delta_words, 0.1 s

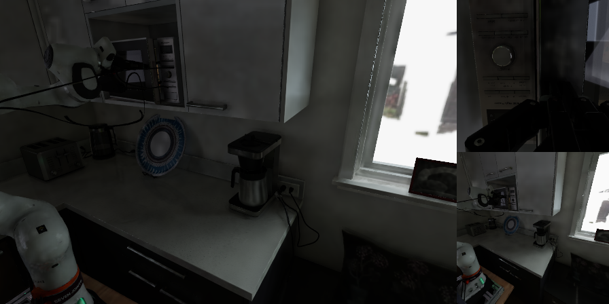R -348 27 1058, 54 12 83, -84 -5 55, 11. Camera 710, -1 36 93, 100 2 0

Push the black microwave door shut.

R left 5 away 33 tipnear 1 ccw 2 tipright 1 close 1
